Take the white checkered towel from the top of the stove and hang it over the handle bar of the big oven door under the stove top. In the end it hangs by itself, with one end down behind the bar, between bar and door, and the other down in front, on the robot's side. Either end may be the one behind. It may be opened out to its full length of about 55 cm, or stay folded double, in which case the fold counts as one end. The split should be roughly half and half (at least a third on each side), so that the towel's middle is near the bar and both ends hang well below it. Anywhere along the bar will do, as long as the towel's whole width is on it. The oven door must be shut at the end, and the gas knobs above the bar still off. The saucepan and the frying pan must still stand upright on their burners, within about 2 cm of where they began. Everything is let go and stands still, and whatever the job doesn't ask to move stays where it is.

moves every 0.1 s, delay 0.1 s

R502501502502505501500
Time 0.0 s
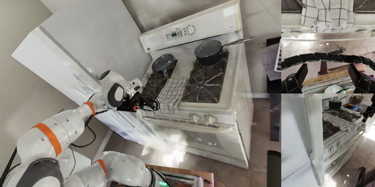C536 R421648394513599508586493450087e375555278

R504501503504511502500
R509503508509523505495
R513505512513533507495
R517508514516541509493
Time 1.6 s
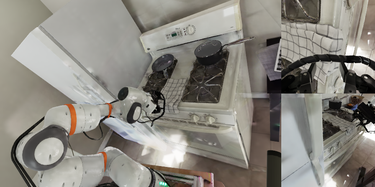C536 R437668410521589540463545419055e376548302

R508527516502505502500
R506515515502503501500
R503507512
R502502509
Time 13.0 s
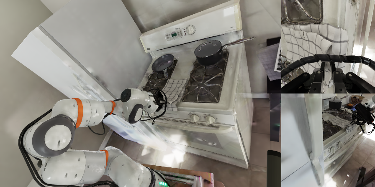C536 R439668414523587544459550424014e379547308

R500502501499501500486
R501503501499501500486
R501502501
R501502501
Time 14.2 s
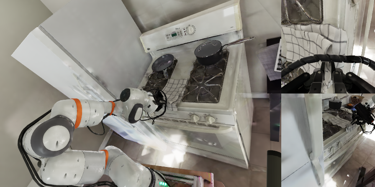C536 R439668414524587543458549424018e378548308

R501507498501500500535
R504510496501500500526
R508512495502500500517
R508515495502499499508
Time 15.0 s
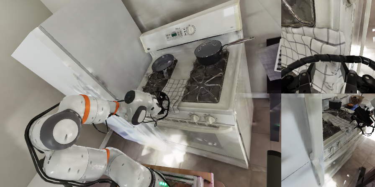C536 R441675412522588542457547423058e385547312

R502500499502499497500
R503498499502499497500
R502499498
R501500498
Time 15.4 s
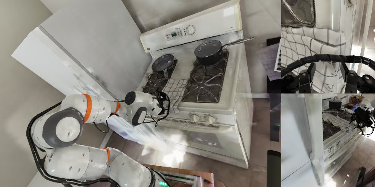C536 R441675412523587543458549424058e386547313

R500501498
hold
hold
hold
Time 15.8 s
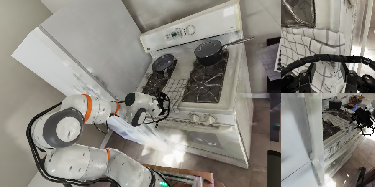C536 R441675411524587544459550424058e386547313

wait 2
R502496499
R504493497
R506492497
R507491497
R506492499500500501494
R504493501500500501494
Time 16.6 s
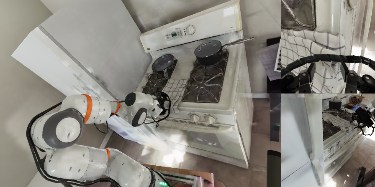C536 R443675411524587544458550424056e386547313

R503495503500500501484
R501496505500499501488
R501496505499499501491
R500496504
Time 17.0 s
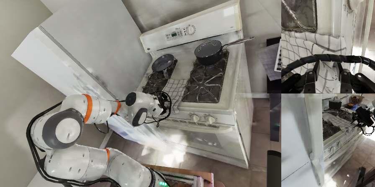C536 R444674411525586544458550424039e387547313

R500497504
R500498503
R500498503
R500498502
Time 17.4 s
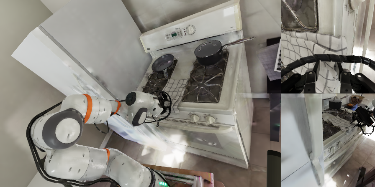C536 R444674411525586544458550424039e387547313

R500498502
hold
hold
hold
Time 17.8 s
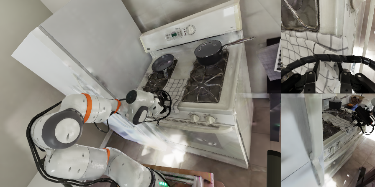C536 R444673412524587543459549424039e386547313

R499499499
R499499499
hold
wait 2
R499500499
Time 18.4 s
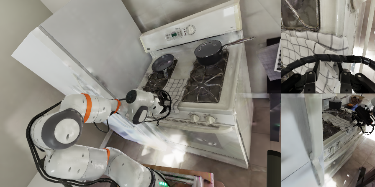C536 R444673412523587543459549423039e386547313

R499501498
R499501498
R499501498
R499501498
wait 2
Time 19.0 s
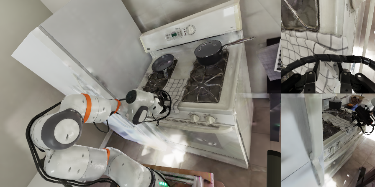C536 R444673412523587543458549424039e386547313

hold
hold
hold
hold
R499500501501500500460
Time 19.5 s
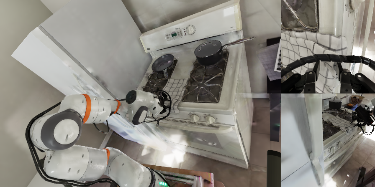C536 R444673411524587543458549424039e386547312

R499500501501500500460
R499501500501500500464
R501501499501501500473
R501502498500501500479
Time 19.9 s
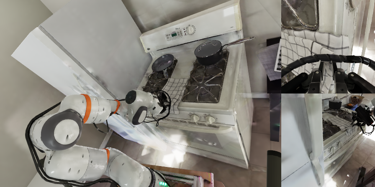C536 R443673412523587544459549423020e386547312

R501503497500501500480
R501495497500501499480
R502487498
R502478499
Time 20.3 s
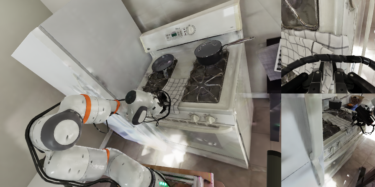C536 R443673412523587544458550424019e385547311

R503472499
R503477499
R503483500
R503492500
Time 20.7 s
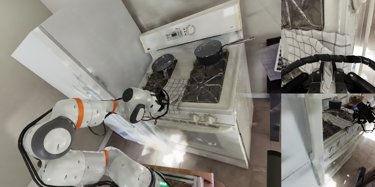C536 R443667412524586544459550424018e380547307

R503498500
R503501500
R503501500
R503501501
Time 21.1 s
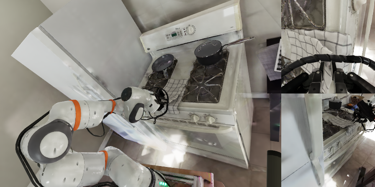C536 R443665412524586544459550424018e378548305

R503499502
R502499502
R502499502
hold
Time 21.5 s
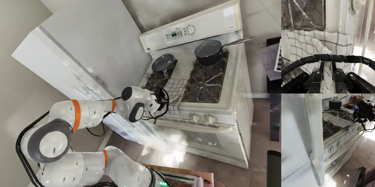C536 R444665412524587543458550424018e378548305

hold
hold
hold
hold
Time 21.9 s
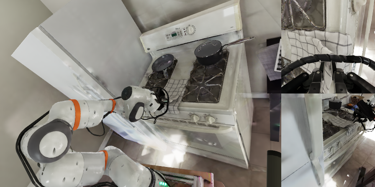C536 R444665412524587543458550424018e378548305

R500500502501500500490
R501499503502500500490
R502497505504500499514
R504495508505499498500
R505493510507499497507
R505492512508499496500
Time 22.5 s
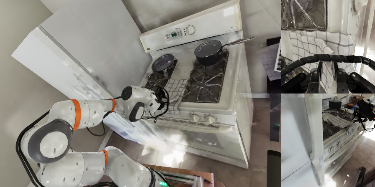C536 R445664412525586545458551425027e379548305

R504491512508499495500
R504490512509499494500
R504491511509499494507
R504492509510499494507
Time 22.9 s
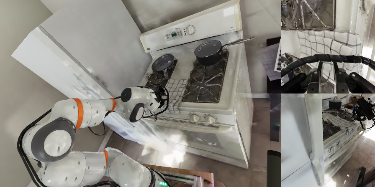C536 R446660416528581551460558430026e382547305

R505498508508499494505
R505503506506499495500
R505510506503499496500
R505514507501498496500
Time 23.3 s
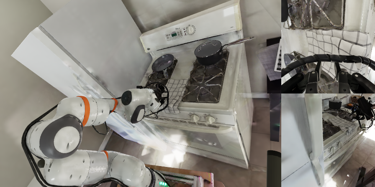C536 R448659419530576558461565435032e388547306

R504511506500498497500
R503507505501499497500
R501502505
R500500504
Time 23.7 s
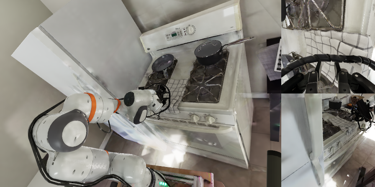C536 R449662420531576557463565434032e393547310

R499499503
R500499503
hold
hold
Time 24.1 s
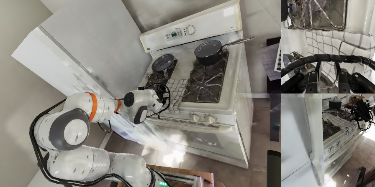C536 R449661421531575558464566435032e393547311

hold
hold
hold
hold
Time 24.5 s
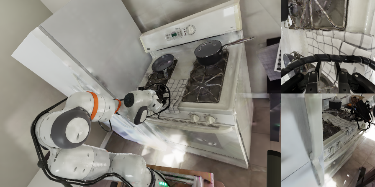C536 R449662421532574559464567435032e394547312

hold
R497500493497500502510
R494501488494500503510
R490504479491500505517
R487504473489499506510
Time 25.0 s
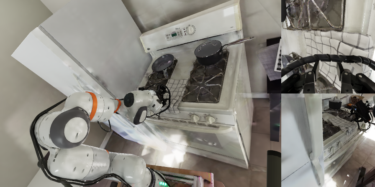C536 R448663420532576556462565434043e392547312

R487508468490498506511
R487513464491498504500
R488520468494498503500
R489526475496498502500
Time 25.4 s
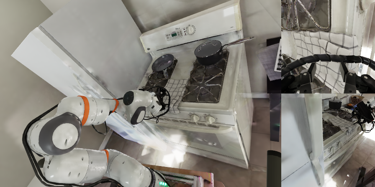C536 R446667413528582550459557429055e386547309

R493523487497498501500
R498518497
R503512503
R506508507
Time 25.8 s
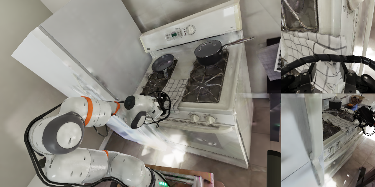C536 R443672409526584548459555427055e389547309

R508504510499499499495
R508502512499499499495
R507501509
R505501506
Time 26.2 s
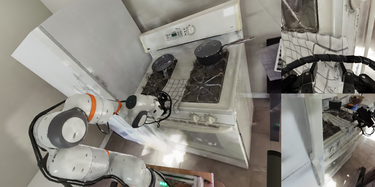C536 R444674411526584548459554427049e391547312

R504501503
R504500502
R504500501
R504500501
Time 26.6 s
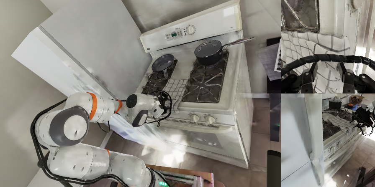C536 R445674412526584548459554427049e392547314

R503500501
R502500501
hold
hold
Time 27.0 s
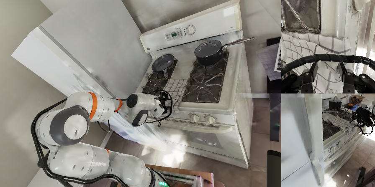C536 R446674412526584547460554426049e392547314

hold
hold
hold
R500498501
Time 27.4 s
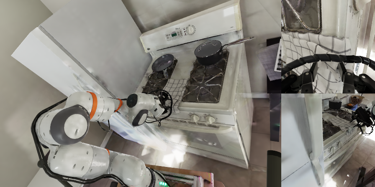C536 R446674412526584547460554426049e392547315

R500496502
R501492504501500501500
R501489505502500500500
R502485505
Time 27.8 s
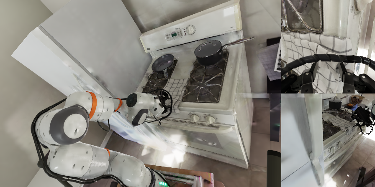C536 R446673413527584548460555427049e391547315

R502481505503499500500
R501484503
R499487501
R497492499
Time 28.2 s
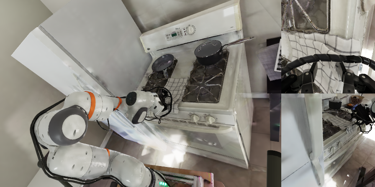C536 R448670415528582549461557428049e390547314

R496494498
R496496497
R496496497
R497496497
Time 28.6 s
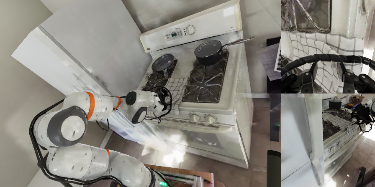C536 R448669415528582550461557428049e390547313

R497496498
R497498498
R498500497
R499502497
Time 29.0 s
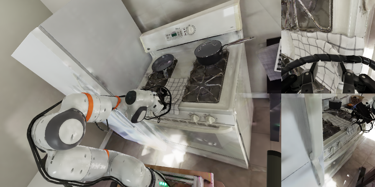C536 R447667416527582551461557428049e389547311

R499503497
R500502499
hold
hold
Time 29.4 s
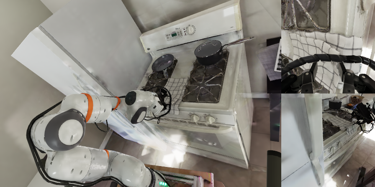C536 R447668415526582550460557428049e389547311

hold
hold
R497500496498501500500
R493499492497501501500
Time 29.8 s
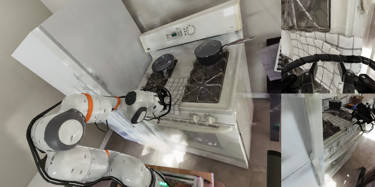C536 R447668415526582550461557428049e389547311

R486504489494501503505
R481508487493501505505
R481515491493502505500
R484520495493502504500
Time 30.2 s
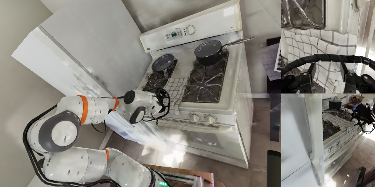C536 R443670413524585546460552425055e384547311

R491522501494502503500
R497523505494501503500
R500518506496501503500
R501513507497502503500
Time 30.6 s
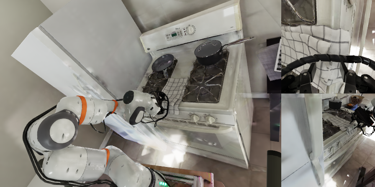C536 R440674411523588541459547422055e382547313

R501508509499502503500
R500505509
R499504508
R500503508
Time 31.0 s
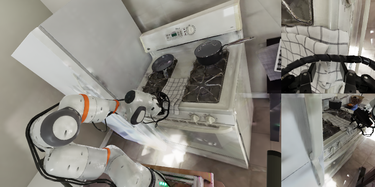C536 R440676412522589540458546422055e383547315

R500503507
R500503505
R500502502
hold
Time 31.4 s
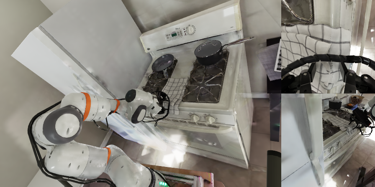C536 R440677413521589540457545422055e384547316

hold
hold
hold
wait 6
R500499499500500499460
